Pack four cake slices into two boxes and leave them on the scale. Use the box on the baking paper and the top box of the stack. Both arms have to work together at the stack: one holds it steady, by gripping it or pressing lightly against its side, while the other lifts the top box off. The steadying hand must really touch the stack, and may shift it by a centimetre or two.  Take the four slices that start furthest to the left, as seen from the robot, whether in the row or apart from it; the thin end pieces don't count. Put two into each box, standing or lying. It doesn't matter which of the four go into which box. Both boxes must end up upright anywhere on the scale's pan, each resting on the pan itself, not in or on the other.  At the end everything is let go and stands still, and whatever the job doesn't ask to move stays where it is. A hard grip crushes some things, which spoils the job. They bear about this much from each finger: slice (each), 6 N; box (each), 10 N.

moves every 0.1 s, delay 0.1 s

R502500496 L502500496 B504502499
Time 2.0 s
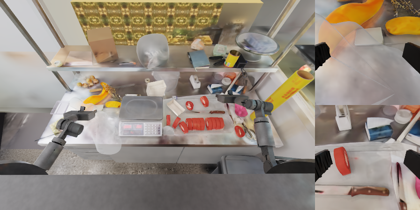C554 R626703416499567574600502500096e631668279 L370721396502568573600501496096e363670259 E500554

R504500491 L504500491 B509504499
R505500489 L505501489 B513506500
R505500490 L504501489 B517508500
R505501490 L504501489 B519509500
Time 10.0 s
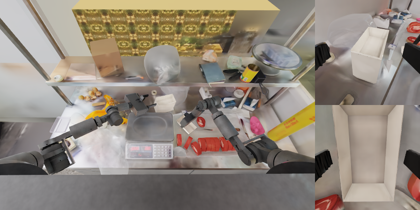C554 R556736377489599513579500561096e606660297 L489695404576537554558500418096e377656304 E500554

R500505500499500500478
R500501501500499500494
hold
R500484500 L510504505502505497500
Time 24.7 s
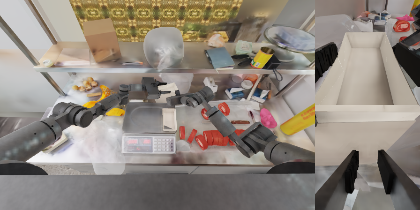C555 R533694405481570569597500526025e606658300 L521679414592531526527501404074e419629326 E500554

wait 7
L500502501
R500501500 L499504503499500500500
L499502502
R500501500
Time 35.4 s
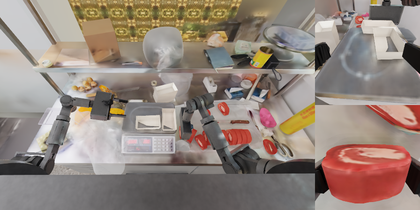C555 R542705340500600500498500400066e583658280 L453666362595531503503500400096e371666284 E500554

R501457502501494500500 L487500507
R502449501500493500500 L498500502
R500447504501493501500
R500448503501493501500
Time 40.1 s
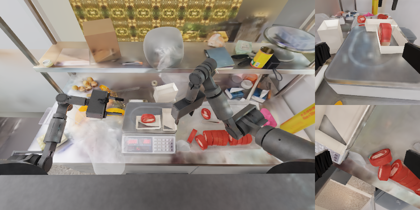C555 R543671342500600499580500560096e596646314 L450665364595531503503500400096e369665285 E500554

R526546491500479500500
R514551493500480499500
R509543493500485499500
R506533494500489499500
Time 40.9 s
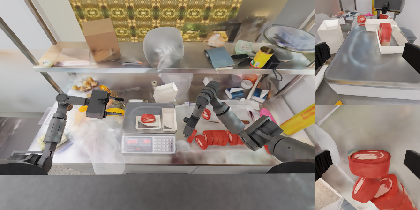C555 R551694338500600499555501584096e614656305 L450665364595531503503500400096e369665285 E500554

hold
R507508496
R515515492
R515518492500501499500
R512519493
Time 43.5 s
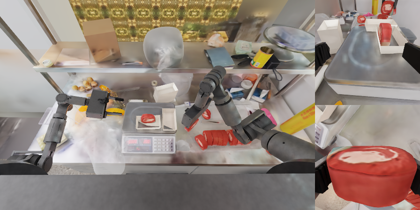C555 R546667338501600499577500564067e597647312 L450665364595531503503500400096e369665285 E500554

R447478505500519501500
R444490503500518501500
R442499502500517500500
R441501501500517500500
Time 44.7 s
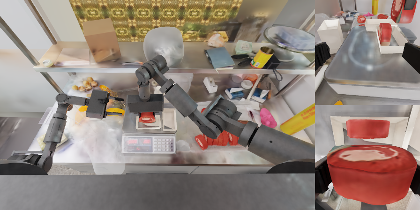C555 R488663343499600500600501504067e553618306 L450665364595531503503500400096e369665285 E500554

hold
R501516500500501500500
R502532501
R502536500
R502535499499501499500
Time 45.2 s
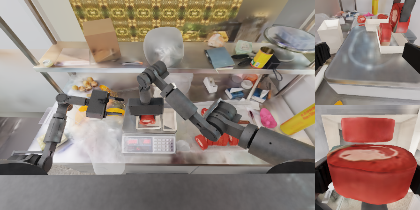C555 R488673343499600500600501503067e554621305 L450665364595531503503500400096e369665285 E500554

R501526499
R501518500
R501510500500500500530
R500503499500500500530
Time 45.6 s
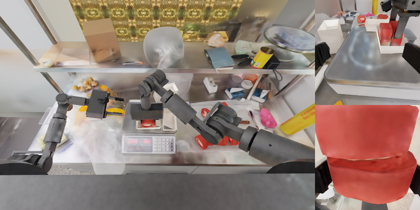C555 R489682343500600499600500502089e555624303 L450665364595531503503500400096e369665285 E500554

R500501500500500500506
hold
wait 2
R500484500
R500467500
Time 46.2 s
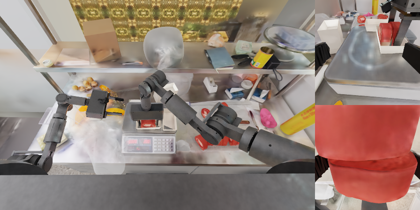C555 R489679343500600499600500502096e556624304 L450665364595531503503500400096e369665285 E500554

R510465498500493500500
R522468495500487500500
R540485491501477501500
R554499488501468501500
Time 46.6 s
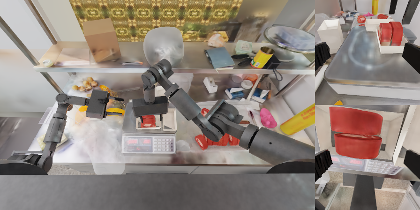C555 R499666340500600499597501525096e561627307 L450665364595531503503500400096e369665285 E500554

R559506488500468499500
R558503488500468500500
R558503487500467500500
R558503487500467500500
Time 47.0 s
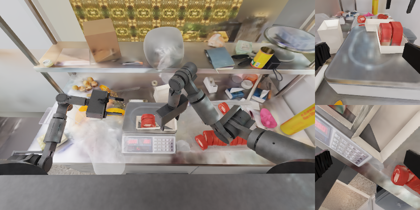C555 R525666333500600499571501571096e581641310 L450665364595531503503500400096e369665285 E500554

R558507488500467500500
R557512488501466500500
R548523488501464499500
R541534489500463499500
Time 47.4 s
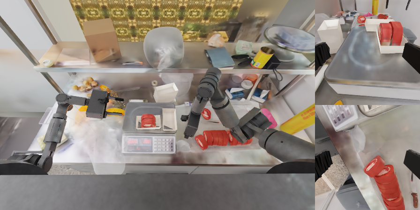C555 R548672327500600500522500598096e605649312 L450665364595531503503500400096e369665285 E500554

R536543488500463499500
R532549489500463499500
R526541491499470499500e549505494
R521532493500478499500
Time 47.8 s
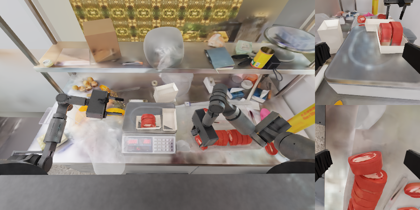C555 R561690322500600500468500595096e626654310 L450665364595531503503500400096e369665285 E500554

R512517497500489500500
R504504499
hold
hold
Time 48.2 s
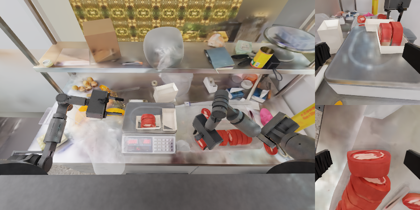C555 R563694321501600500459500591096e635654308 L450665364595531503503500400096e369665285 E500554

hold
R508507503500499500500
R515514507
R515517507500499499500
R513518505
R507510502
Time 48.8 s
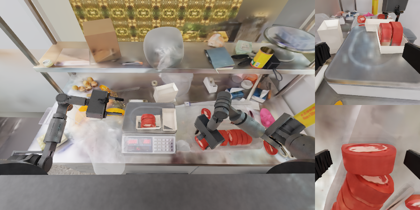C555 R569701324501600500457500590096e640655307 L450665364595531503503500400096e369665285 E500554

R502502500
hold
hold
R500512501
R500524502
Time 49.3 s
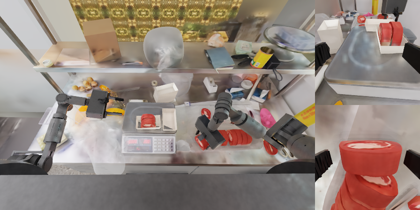C555 R569704325501600500457500590096e642655305 L450665364595531503503500400096e369665285 E500554

R501518500500500500471
R501509499500500500471
R501504499500500500491
hold
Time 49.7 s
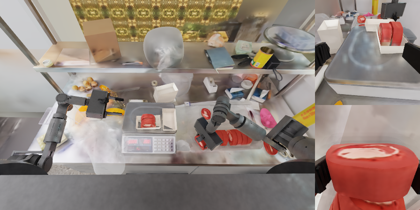C555 R570709325501600500457500590069e643656304 L450665364595531503503500400096e369665285 E500554

R500499500
R500498500
R498484500
R496470499
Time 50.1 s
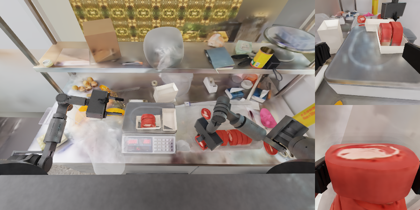C555 R570706324501600500457501590069e641655305 L450665364595531503503500400096e369665285 E500554

R491461501
R487456503
R477457511501506501500
R469460518501511501500e453490519
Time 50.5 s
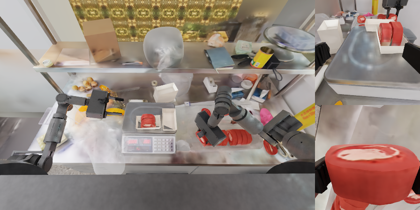C555 R564687326501600500461500592068e630651313 L450665364595531503503500400096e369665285 E500554

R465463520500510500500e450486519
R462465521500510500500
R458471523500511501500
R455477523500511501500
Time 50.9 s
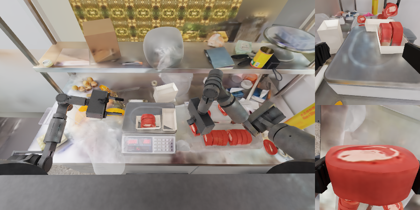C555 R548673336501600500477501597068e610644321 L450665364595531503503500400096e369665285 E500554

R453487522500510500500
R450495521500510500500
R451499520500510500500
R453501518500509500500e456484493
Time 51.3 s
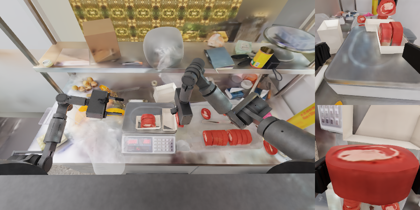C555 R527670346501600500493500600068e592635324 L450665364595531503503500400096e369665285 E500554

R461501514500507500500e462487491
R468500509500505501500
R485500505500503500500
R497500500
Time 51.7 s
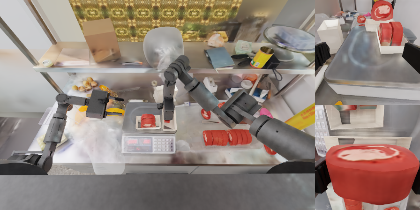C555 R514670351501600500502500600068e580630323 L450665364595531503503500400096e369665285 E500554

hold
hold
hold
R501511500500501500500
R502521500500502501500
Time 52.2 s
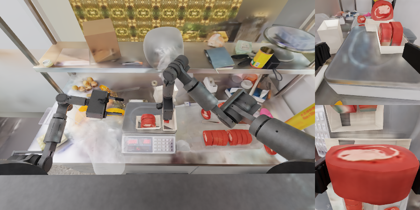C555 R514672351501600500502500600068e580630322 L450665364595531503503500400096e369665285 E500554

R503522499
R502520500
R500516500e497509490
R500513499e496508489
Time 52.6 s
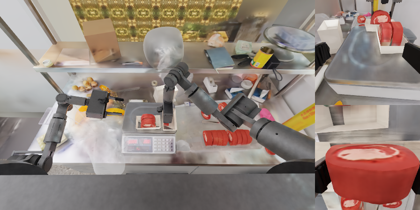C555 R515680352500600500504500600068e582634320 L450665364595531503503500400096e369665285 E500554

R499508498499500500528
R500503500500500500528
R500501500500500500506
hold
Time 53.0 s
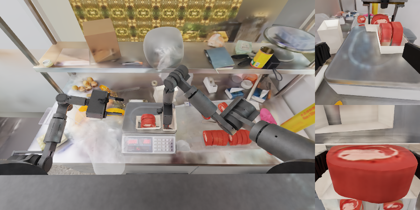C555 R515682351500600500504500600096e581635318 L450665364595531503503500400096e369665285 E500554

hold
hold
R500484500
R500469500
R507466498
